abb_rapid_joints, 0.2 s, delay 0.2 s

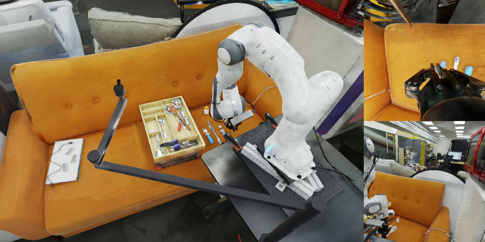R joints 12 68 -7 -126 33 180 -20, 337 -68 95, -21 -16 -96, 7 98 -18, 14. Camera -259 655 1265, 55 -31 -78, -49 -87 0
MoveAbsJ [11.7,67.7,-6.6,-126.3,32.6,180.4,-20.2], vmax, fine, tool0;
g_MoveTo 13.6;

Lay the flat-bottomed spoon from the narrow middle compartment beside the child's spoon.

MoveAbsJ [10.1,73.8,-6.9,-120.0,31.6,180.1,-20.5], vmax, fine, tool0;
g_MoveTo 0.2;
